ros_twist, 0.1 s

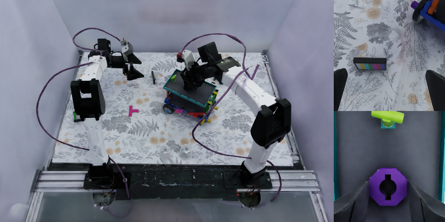R 381 -52 195, 35 60 -71, 86 -51 0, 42. L 514 173 152, 19 -95 -26, -98 -20 1, 87. Camera -194 36 937, 50 1 -86, 0 -100 -1

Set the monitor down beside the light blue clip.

right_twist: {linear: {x: 0.013, y: -0.003, z: 0.000}, angular: {x: 0.03, y: 0.04, z: 0.18}}
right_gripper: {position: 0.000}
left_twist: {linear: {x: 0.021, y: -0.008, z: -0.065}, angular: {x: -0.01, y: 0.01, z: 0.02}}
left_gripper: {position: 0.088}
